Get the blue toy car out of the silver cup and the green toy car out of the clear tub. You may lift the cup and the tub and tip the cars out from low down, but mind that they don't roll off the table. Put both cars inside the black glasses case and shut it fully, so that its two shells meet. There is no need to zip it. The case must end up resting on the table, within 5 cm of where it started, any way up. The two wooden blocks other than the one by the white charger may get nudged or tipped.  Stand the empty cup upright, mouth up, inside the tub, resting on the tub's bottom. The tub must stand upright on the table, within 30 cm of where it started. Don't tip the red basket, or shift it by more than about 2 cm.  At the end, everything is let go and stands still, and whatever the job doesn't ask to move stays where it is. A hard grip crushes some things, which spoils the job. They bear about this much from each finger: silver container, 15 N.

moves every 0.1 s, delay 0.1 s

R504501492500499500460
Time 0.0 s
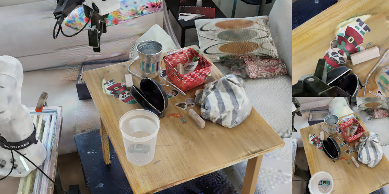C542 R461664498497599516515485598088e346609462

R507502485499497499460
R516505465498493498460
R525508449497490497464
R533511434497487496473
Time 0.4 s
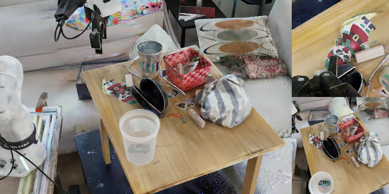C542 R462665493497599515512486598062e347609461

R537512427497486496482
R539513424497485496491
R539512424496484496500
R540510425496484496500
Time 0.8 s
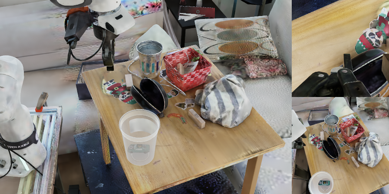C542 R471669472499599512499488599039e352606460

R541508425495484496500
R542507424495484496500
R543507423495484496500
R542507425495484496500
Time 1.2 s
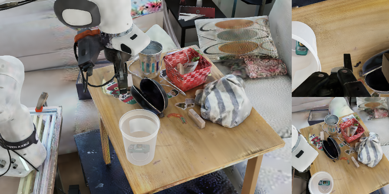C542 R481673450502600508484492598039e360603458

R540506427495485497500
R533504441496488497500
R528502454496490498500
R519499471497493499500
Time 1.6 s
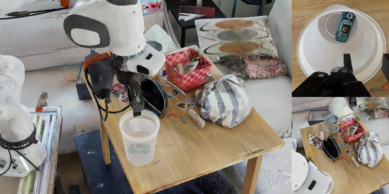C542 R490676431504600506471496596039e370601456

R513497483497496499500
R509495490498497499500
R506495493498498499500
R505495493498498499500
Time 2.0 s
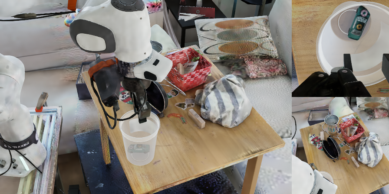C542 R493677427504600505468497595039e375600456

R504495493
R504496494
R503498496
R502500497
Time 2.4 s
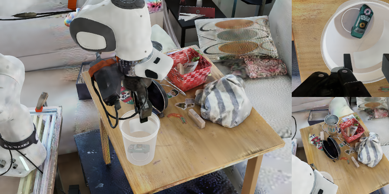C542 R494675425505600504467498594039e375600456

hold
hold
hold
hold
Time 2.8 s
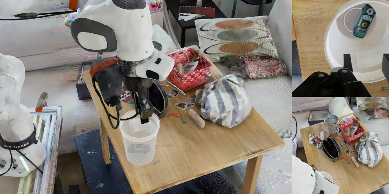C542 R494676425505600503467498594039e376600456

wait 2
R500499499502500496500
R501499498504500493500
R501500495510500486500
R500501495515500479500
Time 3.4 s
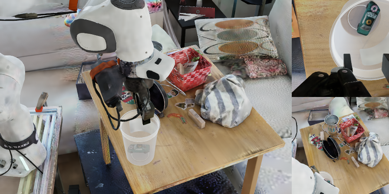C542 R496675423508600504467499594039e375600456

R497502494520500473500
R495501495522500470500
R494501498523499468500
R496500502523499467500
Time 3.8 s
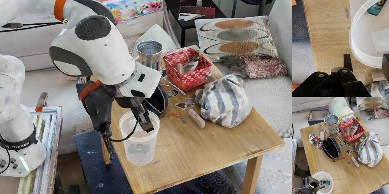C542 R498675416532593518466493594039e367602452

R499500506523498468500
R501500508523498469500
R501500510519498475500
R502500512516498480500
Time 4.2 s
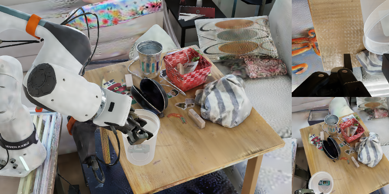C542 R497676411558574534463487592039e356607445

R503503516511498487500
R504507518507498492500
R505514519505498495500
R506519518504499497500
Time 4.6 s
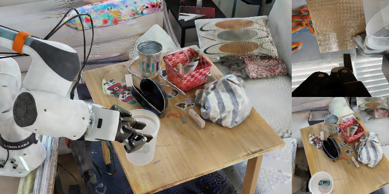C542 R497677411566564540461484591039e351611438

R506522517504499497500
R506523516504499498500
R505519514504499498500
R505516513504499499500
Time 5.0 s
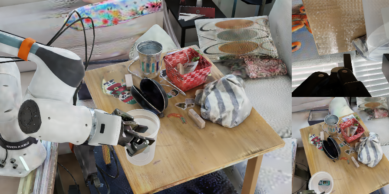C542 R499682413567562540460485590039e352612436

R504511511503499499500
R503507511503499499500
R502505510503499499500
R502504510503499499500
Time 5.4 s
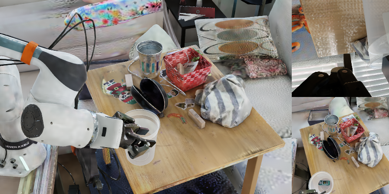C542 R499684413567562541460484590039e352612435

R502504510503500499500
R502504510503500499500
R502504509
R501503507
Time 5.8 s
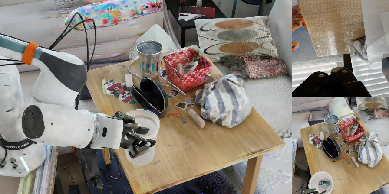C542 R500685415567561541460483590039e353612434

R500500504
R500499501
R499497500
R499497500
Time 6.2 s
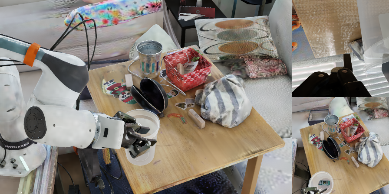C542 R500686416567561542460483590039e353612434

R499498500
hold
hold
hold
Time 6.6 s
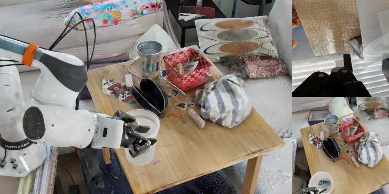C542 R500685416568560542459483590039e352612433

hold
hold
R500501500500500501461
R500501500500500501461
R500501500500500501463
